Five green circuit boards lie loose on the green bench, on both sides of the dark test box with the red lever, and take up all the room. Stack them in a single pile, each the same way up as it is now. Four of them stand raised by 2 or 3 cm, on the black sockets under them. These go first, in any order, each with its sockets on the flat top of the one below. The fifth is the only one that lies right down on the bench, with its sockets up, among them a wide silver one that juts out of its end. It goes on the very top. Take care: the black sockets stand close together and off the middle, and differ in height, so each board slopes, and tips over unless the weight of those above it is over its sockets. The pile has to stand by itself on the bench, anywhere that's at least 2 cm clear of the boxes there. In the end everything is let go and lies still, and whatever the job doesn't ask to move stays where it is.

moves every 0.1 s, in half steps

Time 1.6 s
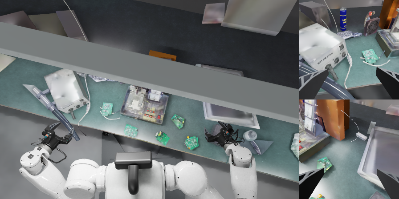C572 R599781301470559575592499538089e597710184 L389777297527556578594501467090e427762195

R494504500500496500500e502502502
R474512504502486498500e507512510
R450524507504472496500e513522519
R428534507504458494500e520532529
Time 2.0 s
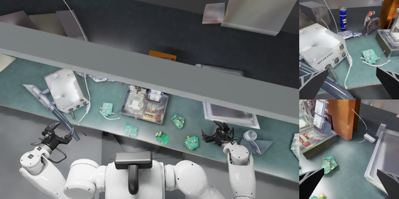C572 R591785301460558571586496552089e599713187 L389777297527556578594501467090e427762195

R412546500503448490500e525536538
R403556491503438486500e527538546
R404564477501430482500e530538554
R417570464498426478500e530536558
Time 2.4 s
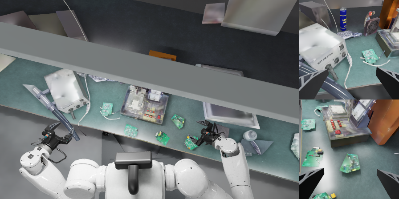C572 R572797297439564547551486585089e604721196 L389777297527556578594501467090e427762195

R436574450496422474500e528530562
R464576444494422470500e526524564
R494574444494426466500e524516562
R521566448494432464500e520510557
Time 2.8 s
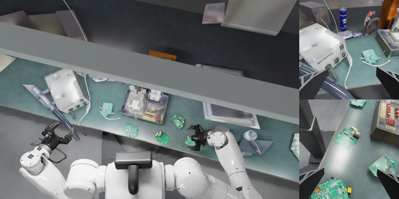C572 R567813285441580508493485599089e609726209 L389777297527556578594501467090e427762195

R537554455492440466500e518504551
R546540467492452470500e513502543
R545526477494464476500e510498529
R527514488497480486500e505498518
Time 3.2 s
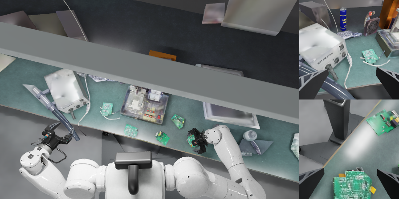C572 R575821279459590488460494592089e612726216 L389777297527556578594501467090e427762195

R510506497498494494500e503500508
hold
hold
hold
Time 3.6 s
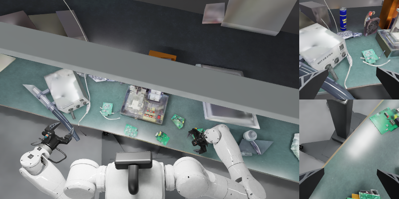C572 R576821278460591486459495591089e612726217 L389777297527556578594501467090e427762195

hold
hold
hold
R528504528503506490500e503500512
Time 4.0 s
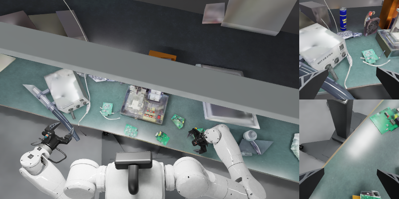C572 R577821279462591487459496591089e612726218 L389777297527556578594501467090e427762195

R580510585510522473500e509500537
R593504602514526469500e509498543
R552498553507512483500e506498524
R509500511
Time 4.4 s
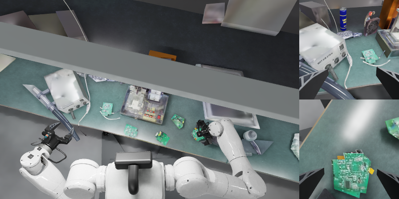C572 R590822293475597496470496595089e613726224 L389777297527556578594501467090e427762195

hold
hold
hold
hold
R498506500
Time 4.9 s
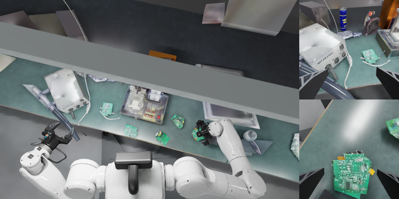C572 R590822293475597496470496595089e613726224 L389777297527556578594501467090e427762195

R498512502
R498512502
R498510500
R498510500
